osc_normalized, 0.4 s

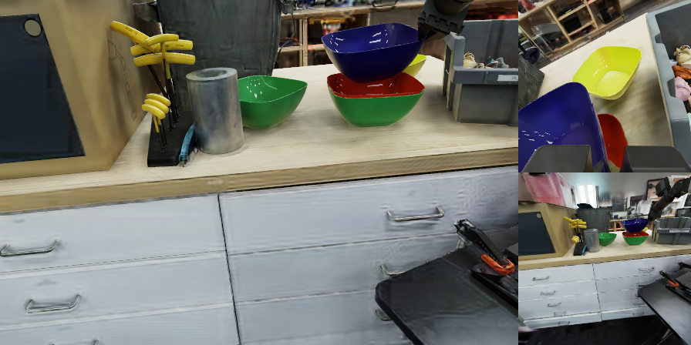R 391 -22 179, 81 -37 -46, -55 -75 -37, 3. Camera -184 577 316, 82 -32 -48, -40 -91 -7

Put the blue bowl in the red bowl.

[-0.045, 0.003, -0.020, -0.007, 0.009, -0.006, 1.00]
